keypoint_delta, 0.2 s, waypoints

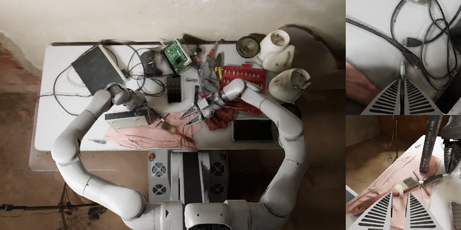R 56 1343 322, -74 57 -36, -42 1 91, 31. L -156 1383 428, 27 95 16, 65 -30 70, 5. Camera 1406, 0 97 26, 100 0 0

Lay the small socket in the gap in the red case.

R500501499502501496497500504 L500500500497502497504499504
